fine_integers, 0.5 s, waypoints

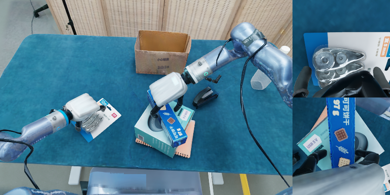R 322 -52 139, -17 -7 -98, -40 92 0, 59, tips 10 88 123, 2 135 142, -8 83 87, -26 81 81, -40 82 67. L 338 230 24, -11 -13 -99, 75 -66 0, 99, tips 20 73 130, 31 162 133, 33 87 88, 41 86 64, 54 83 51. Camera 0 0 697, 56 2 -83, 6 -100 1
32192,-5233,13897,6092,-28996,567,5858,995,8845,12298,230,13539,14233,-840,8255,8710,-2582,8106,8137,-4044,8202,6657,33786,23008,2428,27873,12696,-2422,9922,1983,7316,13028,3060,16218,13280,3335,8687,8776,4062,8559,6386,5400,8251,5145

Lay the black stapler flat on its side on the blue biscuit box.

35035,-7202,18082,4078,-29497,309,7508,978,8504,12641,271,14005,14245,-840,8255,8710,-2582,8106,8136,-4044,8202,6657,33606,22824,1433,27757,12745,-2410,4096,1885,8428,12420,3202,15351,13460,3332,8685,8770,4062,8559,6386,5400,8251,5145
